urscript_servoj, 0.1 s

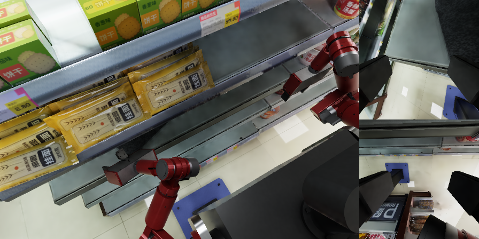R joints 140 -70 63 115 63 -141 -119, 290 -433 427, -2 1 -100, -1 -100 -1, 78. L joints -86 -113 154 -110 72 121 -28, 368 306 406, 51 49 -71, 23 -87 -43, 78. Camera 103 194 1173, 37 -20 -91, -48 -88 0
servoj([2.4464, -1.2148, 1.0985, 2.0037, 1.1007, -2.4673, -2.0831]) # right
rq_move(1) # right
servoj([-1.5024, -1.9751, 2.6955, -1.9211, 1.2567, 2.1162, -0.4833]) # left
rq_move(1) # left

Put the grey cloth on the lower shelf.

servoj([-1.5199, -1.9595, 2.6735, -1.8695, 1.1920, 1.9926, -0.2909]) # left
